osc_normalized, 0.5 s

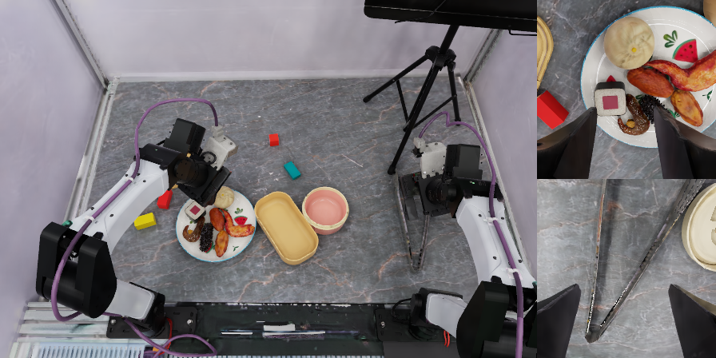R 254 -330 99, 50 5 -87, 22 -97 7, 84. L 282 193 111, 33 -26 -91, -65 -76 -2, 51. Camera -169 7 969, 49 3 -87, 1 -100 -3

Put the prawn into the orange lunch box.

[0.000, 0.000, 0.000, 0.000, 0.000, 0.000, -1.00, -0.149, -0.213, -0.075, 0.057, 0.033, -0.515, -0.19]
